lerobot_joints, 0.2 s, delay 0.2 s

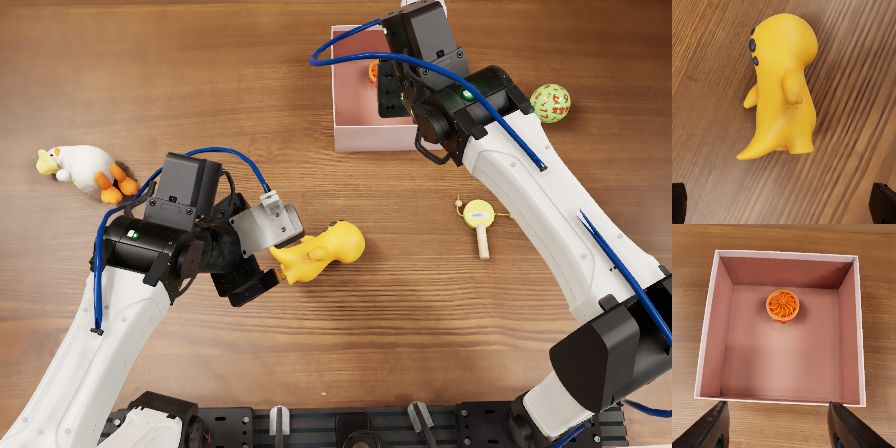R joints 26 103 96 -44 15 18, 448 -77 243, 65 4 -76, 5 -100 -1, 47. L joints -15 70 54 -53 23 48, 235 119 164, 20 -46 -87, -92 -39 0, 83. Camera 39 30 893, 30 -1 -95, -3 -100 0
{"right_j1.pos": 26.2, "right_j2.pos": 102.5, "right_j3.pos": 95.8, "right_j4.pos": -44.1, "right_j5.pos": 14.6, "right_j6.pos": 18.2, "right_grip.pos": 49, "left_j1.pos": -14.7, "left_j2.pos": 70.4, "left_j3.pos": 53.6, "left_j4.pos": -53.2, "left_j5.pos": 22.6, "left_j6.pos": 47.9, "left_grip.pos": 87}

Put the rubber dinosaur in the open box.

{"right_j1.pos": 26.2, "right_j2.pos": 102.5, "right_j3.pos": 95.8, "right_j4.pos": -44.2, "right_j5.pos": 14.6, "right_j6.pos": 18.2, "right_grip.pos": 48, "left_j1.pos": -22.1, "left_j2.pos": 75.9, "left_j3.pos": 50.4, "left_j4.pos": -41.6, "left_j5.pos": 19.9, "left_j6.pos": 40.9, "left_grip.pos": 86}
